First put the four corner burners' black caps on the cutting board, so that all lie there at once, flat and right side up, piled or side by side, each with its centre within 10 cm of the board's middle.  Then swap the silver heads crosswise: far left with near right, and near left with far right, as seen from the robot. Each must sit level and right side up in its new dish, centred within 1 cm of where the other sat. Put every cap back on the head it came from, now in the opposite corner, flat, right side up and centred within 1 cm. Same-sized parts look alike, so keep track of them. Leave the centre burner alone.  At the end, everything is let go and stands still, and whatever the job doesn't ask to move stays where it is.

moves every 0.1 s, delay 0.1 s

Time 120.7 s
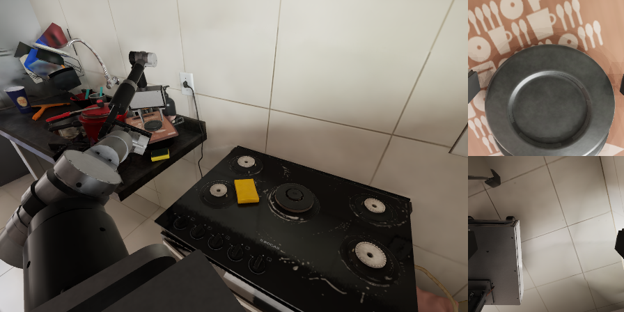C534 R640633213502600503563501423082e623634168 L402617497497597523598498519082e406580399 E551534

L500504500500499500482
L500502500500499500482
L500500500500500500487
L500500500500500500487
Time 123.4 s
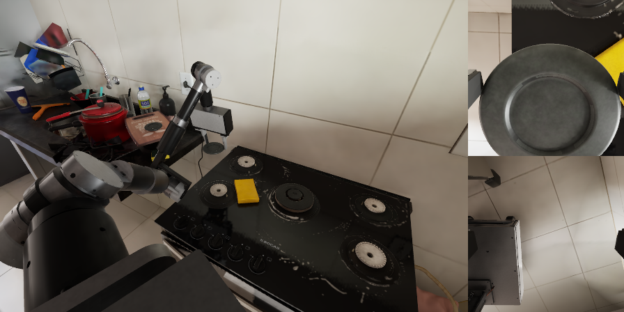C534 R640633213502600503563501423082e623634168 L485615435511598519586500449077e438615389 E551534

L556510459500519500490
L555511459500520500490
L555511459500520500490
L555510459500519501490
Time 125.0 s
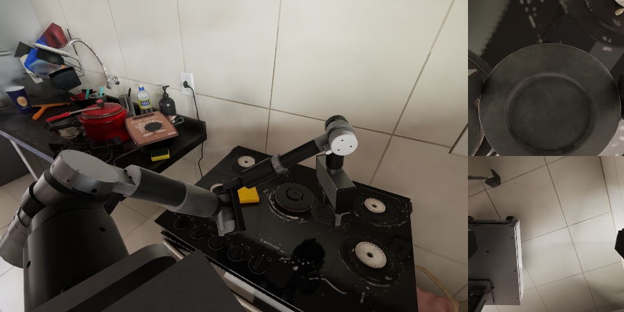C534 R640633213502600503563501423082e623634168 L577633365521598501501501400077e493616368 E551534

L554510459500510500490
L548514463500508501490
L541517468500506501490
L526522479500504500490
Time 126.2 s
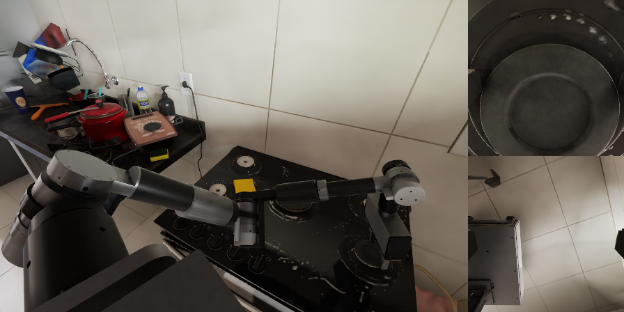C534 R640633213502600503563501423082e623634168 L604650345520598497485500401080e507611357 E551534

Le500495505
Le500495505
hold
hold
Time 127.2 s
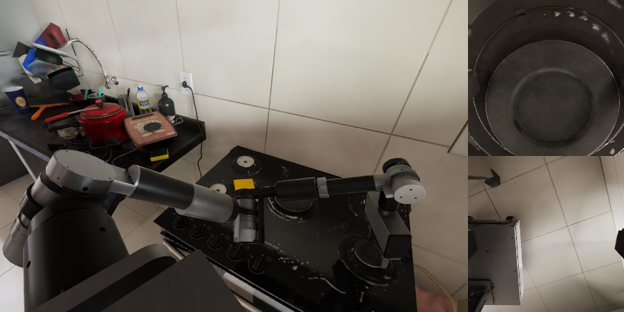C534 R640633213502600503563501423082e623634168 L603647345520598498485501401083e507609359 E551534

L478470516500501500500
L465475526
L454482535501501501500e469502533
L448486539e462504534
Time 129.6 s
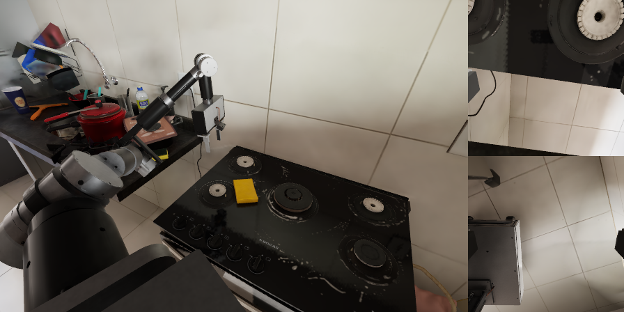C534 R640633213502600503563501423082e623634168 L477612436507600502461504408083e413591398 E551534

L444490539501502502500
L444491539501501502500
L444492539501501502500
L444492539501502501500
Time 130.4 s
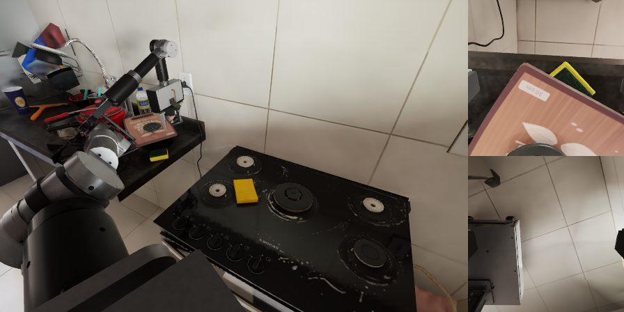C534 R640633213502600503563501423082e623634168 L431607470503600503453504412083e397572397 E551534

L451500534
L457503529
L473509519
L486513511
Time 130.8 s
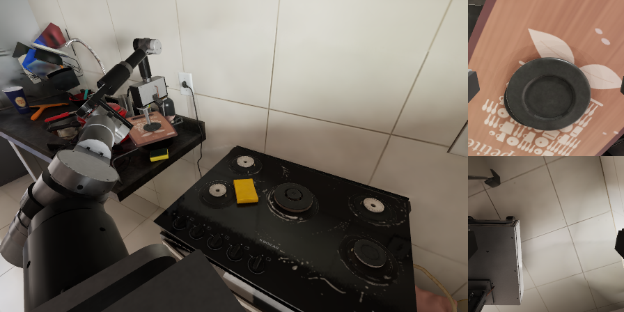C534 R640633213502600503563501423082e623634168 L411608484502600504453505412083e398563398 E551534

L493514505
L499512501
L500506500
hold
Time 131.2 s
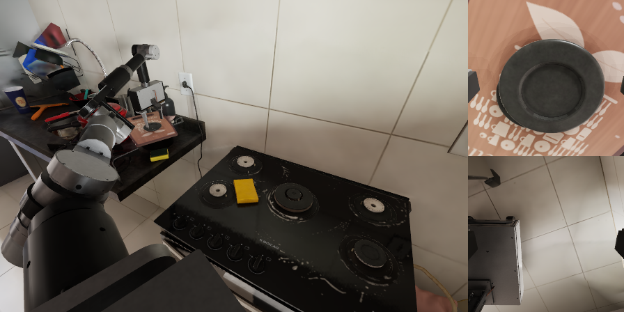C534 R640633213502600503563501423082e623634168 L408614486502600504453504412083e399563399 E551534

hold
hold
L499506500
L498513499
L498514499
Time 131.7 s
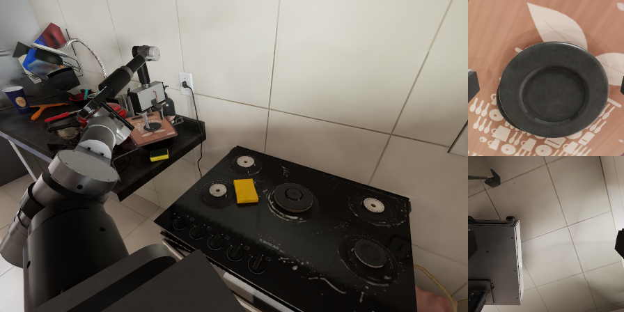C534 R640633213502600503563501423082e623634168 L408616486502600504453505412083e399564399 E551534

L498512500
L500509500
L500507500
L499504500500500501481
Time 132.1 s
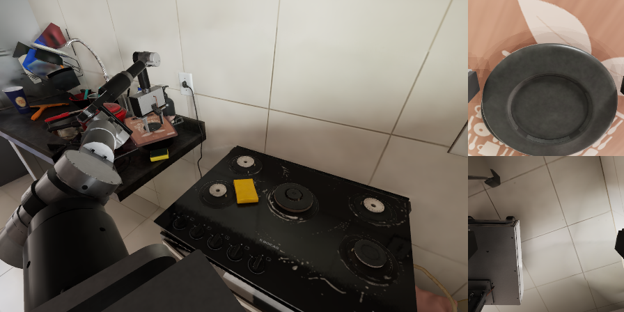C534 R640633213502600503563501423082e623634168 L408620486502600504453505412083e398566398 E551534

L500501500500501500481
L500500500500500500487
L500500500500500500487
L500500500500500500487
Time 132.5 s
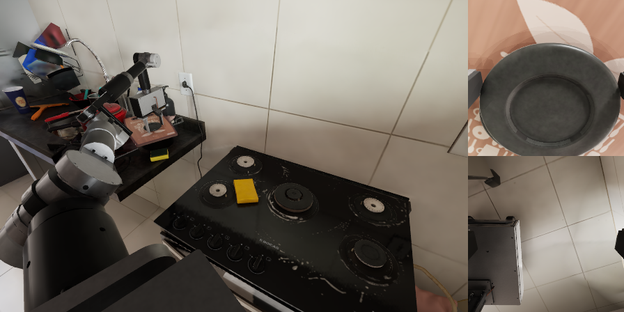C534 R640633213502600503563501423082e623634168 L408621486502600504452505412078e398567398 E551534

hold
L500495500
L500491500
L502483500
L504476500
L517475497
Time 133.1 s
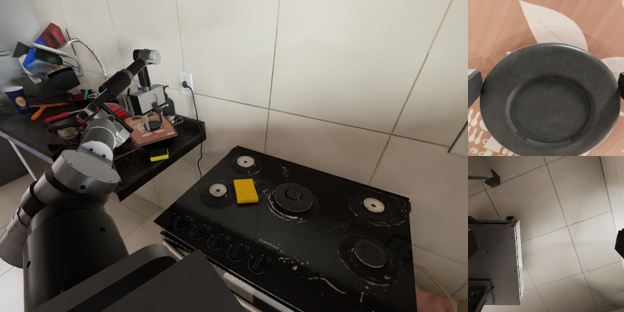C534 R640633213502600503563501423082e623634168 L408616486502600504453504412078e399565398 E551534

L530478494
L546487491
L557493488500499500490
L562499486
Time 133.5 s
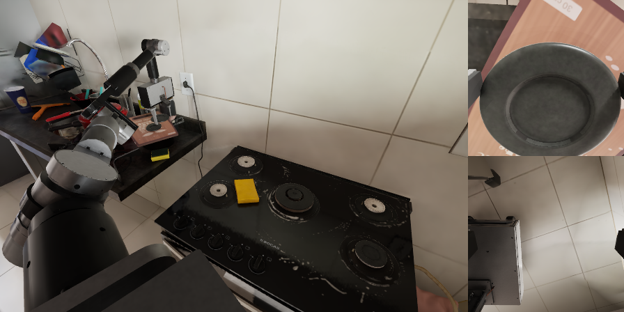C534 R640633213502600503563501423082e623634168 L422608483501600504454504411078e402565400 E551534

L564502486499500500490
L565507486499499500490
L565510486
L564515486499500500490
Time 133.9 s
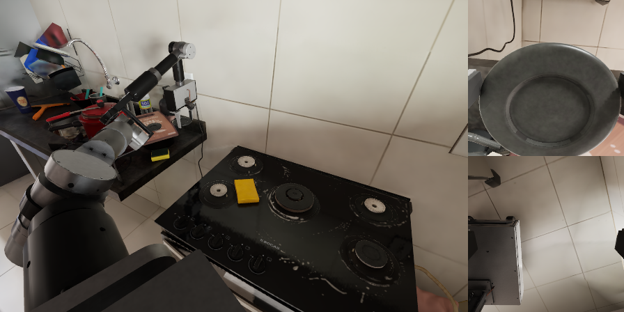C534 R640633213502600503563501423082e623634168 L449611476501600503456503410078e412571403 E551534

L563517486499499500490
L562520485499499500490
L561523485499499500490
L560526486
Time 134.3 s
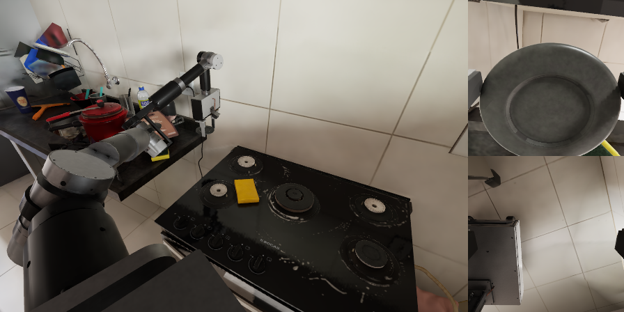C534 R640633213502600503563501423082e623634168 L475618470501600501458502409078e426578404 E551534

L560527486499499501490
L560528486
L560528486499499500490
L554531486
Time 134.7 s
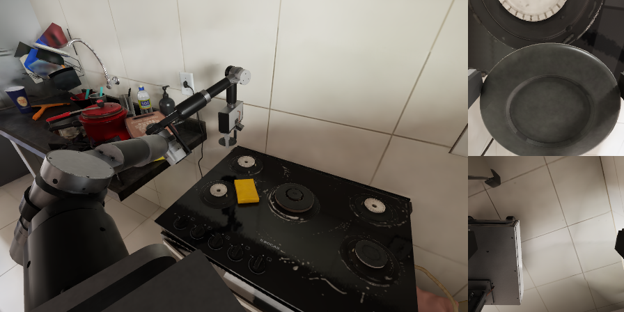C534 R640633213502600503563501423082e623634168 L500630465500600501459501409077e442584404 E551534

L549533487
L532533491
L517532495
L506524498
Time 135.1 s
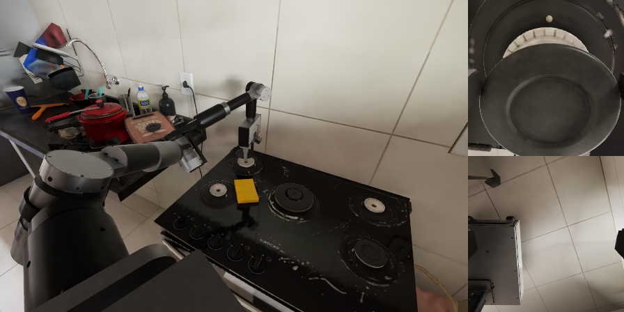C534 R640633212502600503563501422082e623634168 L517643461500600501459501409077e454588401 E551534

L501516498
L500510499
L500508500
L500505500500500500514
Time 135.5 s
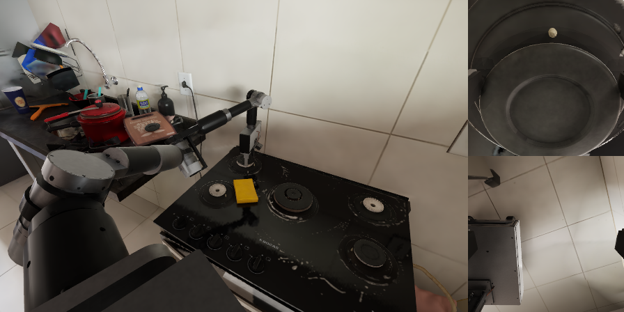C534 R640633213502600503563501423082e623634168 L518649460500600500460500408077e454591400 E551534

L500502500500500500505
hold
hold
hold
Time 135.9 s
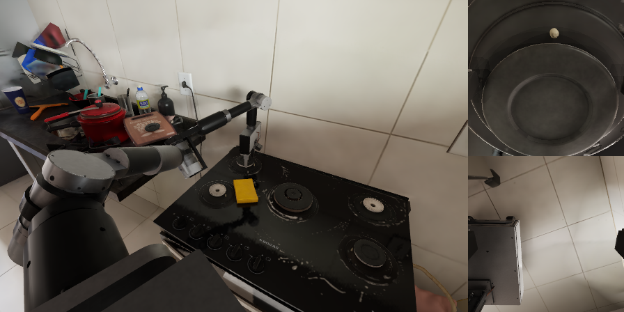C534 R640633213502600503563501423082e623634168 L518650460500600500460501408083e454591400 E551534

hold
L500494500
L500489500
L496478501500498500500
L493468502501496499500
L477463506502490497500
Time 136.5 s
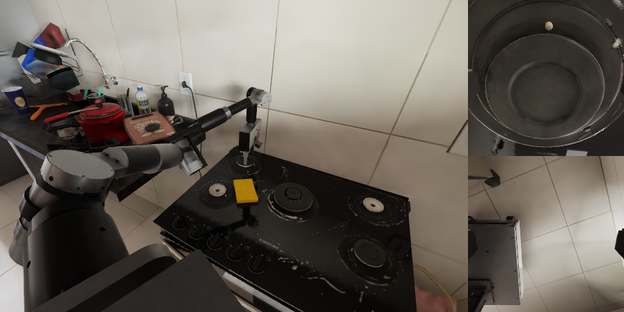C534 R640633213502600503563501423082e623634168 L517647460499600500461500408083e454590401 E551534

L461462510502484497500
L447466514503477496500
L441470515504472494500
L439473516505468493500
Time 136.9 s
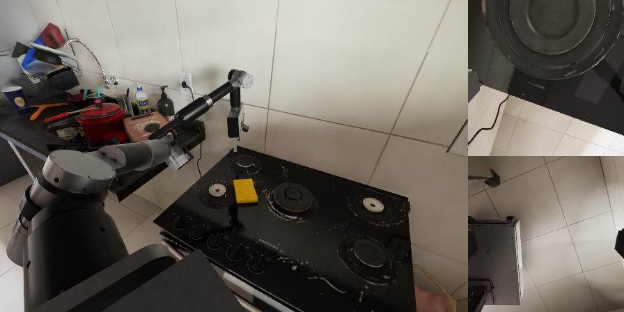C534 R640633213502600503563501423082e623634168 L500629465505600505489506401083e439588403 E551534

L439473515505466493500
L441476514505465494500
L443478514505465494500
L445480514505465493500
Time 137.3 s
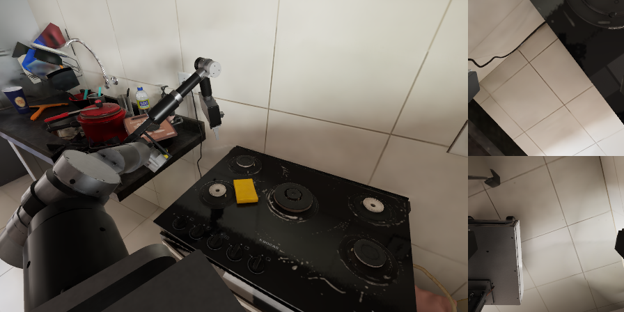C534 R640633213502600503563501423082e623634168 L475618471510598516540511409083e421590400 E551534

L444481514506464493500
L443484513506464493500
L442486513505465493500
L439489514505466493500
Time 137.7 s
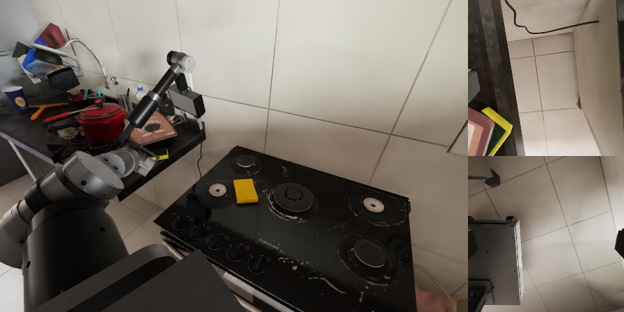C534 R640633213502600503563501423082e623634168 L455611477509596528578511439083e411594396 E551534

L436491515505466492500
L434496515504468493500
L434499515504471494500
L441502513503478496500
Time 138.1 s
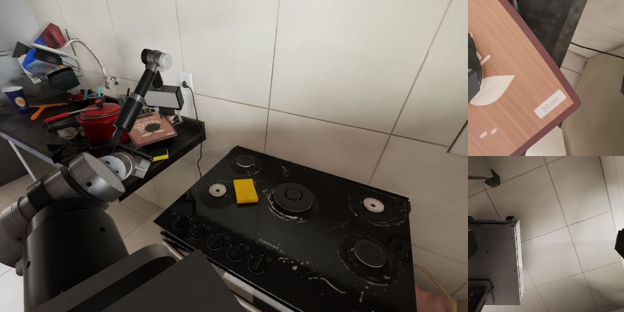C534 R640633213502600503563501423082e623634168 L424608484501593538599503490083e406598393 E551534

L447505511502484497500
L463510508501491498500
L477514504500496499500
L490515501
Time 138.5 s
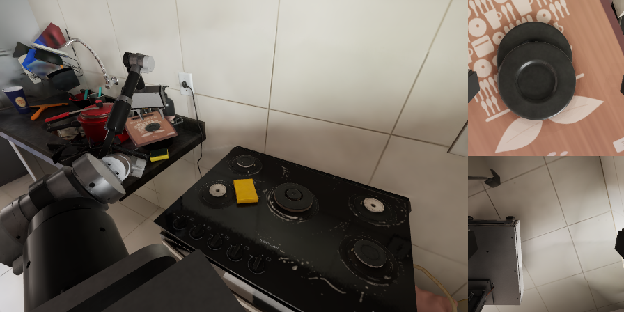C534 R640633213502600503563501423082e623634168 L406610489496591540599499511083e403599391 E551534

L497514500
L500508500
L500503500
hold
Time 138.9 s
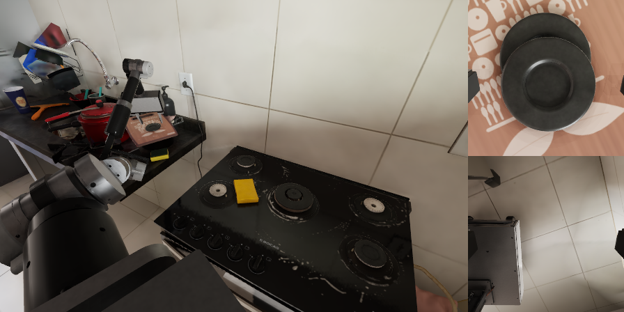C534 R640633213502600503563501423082e623634168 L404615489496592540599499511083e403601389 E551534

hold
L500505500
L499511500
L499513500
L500511500
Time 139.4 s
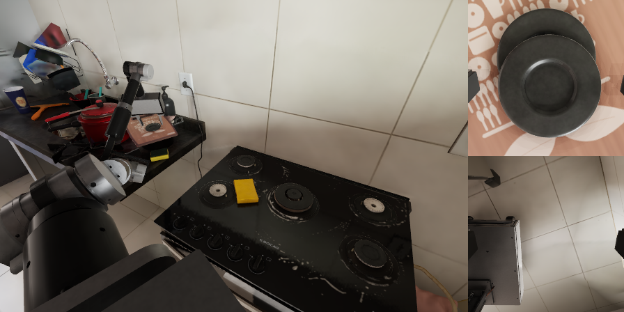C534 R640633213502600503563501423082e623634168 L403618489496592540599499511083e403603389 E551534

L501508500
L500507500
L500504500500500500473
L500502500500500500473
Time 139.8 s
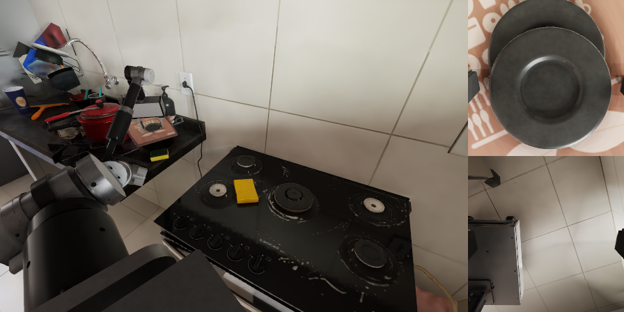C534 R640633213502600503563501423082e623634168 L403621489496592540599499511076e403605388 E551534

L500500500500500500487
L500500500500500500487
L500500500500500500487
hold
L500496500
L500491500
L502482500
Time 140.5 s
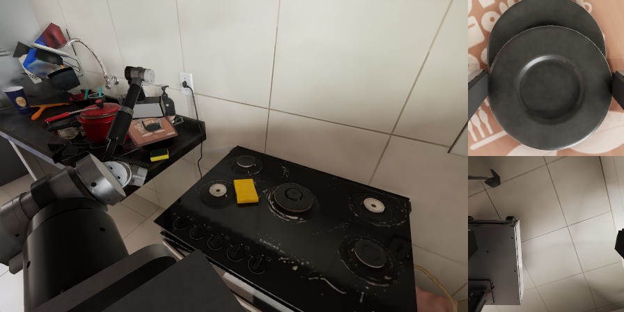C534 R640633213502600503563501423082e623634168 L403621489496592540599499511069e403605388 E551534

L504474499
L517475494500501500490
L529479489500503500490
L544487483501505500490
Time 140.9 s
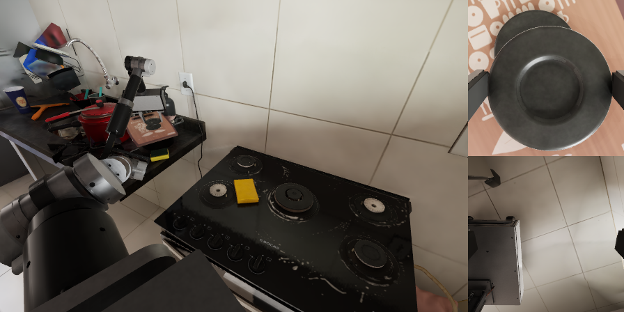C534 R640633213502600503563501423082e623634168 L408612487496592539599500511069e404601390 E551534

L556493478501505500490
L561499476500507500490
L562500476500508500490
L563503475500509500490
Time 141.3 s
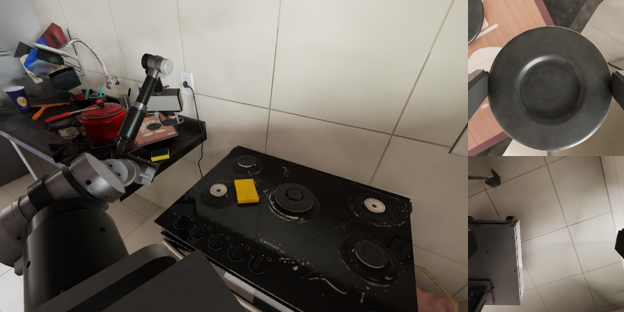C534 R640633213502600503563501423082e623634168 L431609477499592540600500502069e411605390 E551534

L563504475500510500490
L562505475500510500490
L562506476500511500490
L563507475500511500490
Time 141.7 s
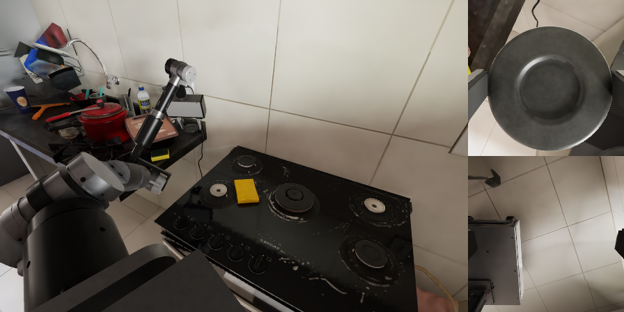C534 R640633213502600503563501423082e623634168 L457611467505592539599500488069e420610390 E551534

L563507475500512500490
L562508475500512500490
L562509474500512501490
L562509474500513501490
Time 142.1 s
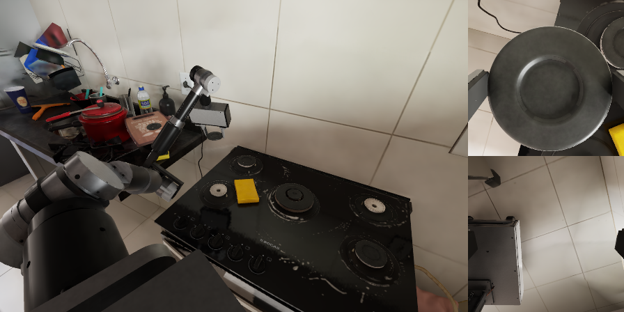C534 R640633213502600503563501423082e623634168 L483615456511592538596500471069e431614390 E551534

L563509475499514500490e536507496
L562509475499513500490e538506495
L563509474500513500490
L562509474500514500490
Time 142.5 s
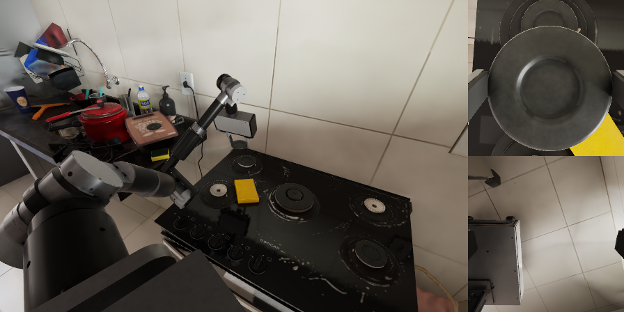C534 R640633213502600503563501423082e623634168 L509619445518592534588500453069e445616388 E551534

L562509474500514500490
L562509474500513501490
L562509474500513501490
L562509474500513500490
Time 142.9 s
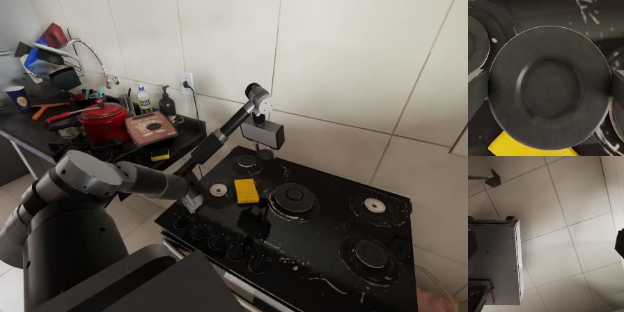C534 R640633213502600503563501423082e623634168 L535623434524592530577501437069e459616386 E551534

L561509474499512500490
L561509473499512500490
L562508473500512500490
L562508474500512501490
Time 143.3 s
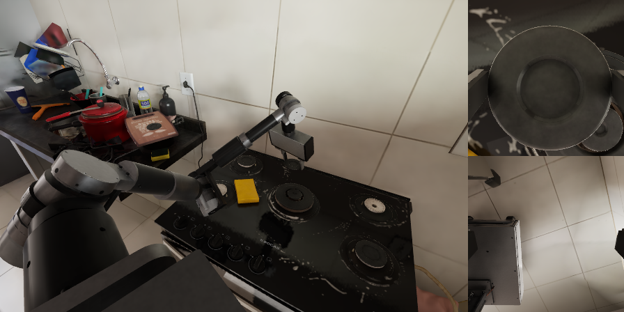C534 R640633213502600503563501423082e623634168 L561628423529593525565500424069e473613383 E551534

L562508474500511501490
L561508474500510500490
L561508473500510500490
L561508473500509500490
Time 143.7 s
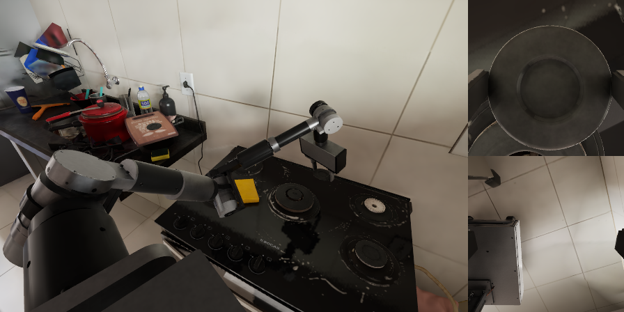C534 R640633213502600503563501423082e623634168 L583631413531593520553501415069e487609379 E551534

L561508473500508501490
L561508474500507501490
L561507474500507500490
L552512476500505500490
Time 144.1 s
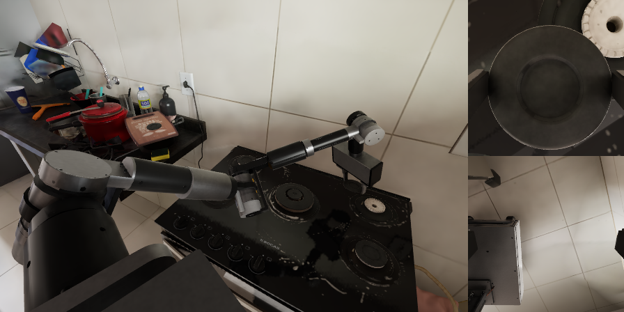C534 R640633213502600503563501423082e623634168 L612636401533593516542501409069e505598369 E551534

L544516480500504500490
L527521487
L513523493
L505519497
